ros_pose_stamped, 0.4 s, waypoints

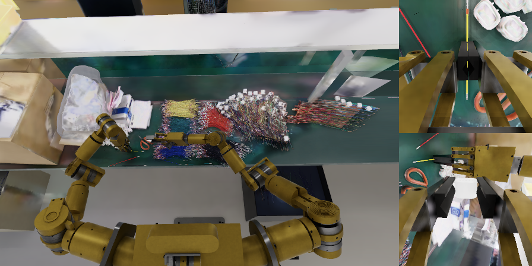R 484 238 190, 20 91 -37, 2 38 93, 28. L 498 415 19, 1 0 -100, 100 -10 1, 0. Camera -14 -48 1226, 46 2 -89, -1 -100 -2
right_pose: {position: {x: 0.4842, y: 0.2382, z: 0.1902}, orientation: {x: 0.063, y: 0.827, z: 0.554, w: 0.076}}
right_gripper: {position: 0.0281}
left_pose: {position: {x: 0.4977, y: 0.4151, z: 0.0186}, orientation: {x: 0.741, y: 0.671, z: 0.003, w: 0.002}}
left_gripper: {position: 0.0005}

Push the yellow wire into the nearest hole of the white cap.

right_pose: {position: {x: 0.4842, y: 0.2382, z: 0.1902}, orientation: {x: 0.064, y: 0.827, z: 0.554, w: 0.074}}
right_gripper: {position: 0.0000}
left_pose: {position: {x: 0.4954, y: 0.4115, z: 0.0192}, orientation: {x: 0.742, y: 0.670, z: 0.003, w: 0.001}}
left_gripper: {position: 0.0000}
